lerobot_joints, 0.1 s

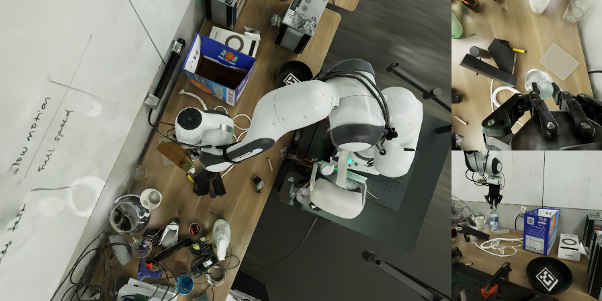R joints 8 32 17 -105 2 144 125, 614 298 238, 5 23 -97, 97 -26 -1, 29. Camera 441 323 1407, 3 -7 -100, -91 -41 0
{"j1.pos": 8.0, "j2.pos": 31.9, "j3.pos": 16.6, "j4.pos": -105.2, "j5.pos": 2.1, "j6.pos": 143.9, "j7.pos": 124.7, "grip.pos": 33}

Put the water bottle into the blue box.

{"j1.pos": 0.7, "j2.pos": 24.4, "j3.pos": 18.2, "j4.pos": -105.7, "j5.pos": 6.4, "j6.pos": 137.0, "j7.pos": 116.6, "grip.pos": 0}
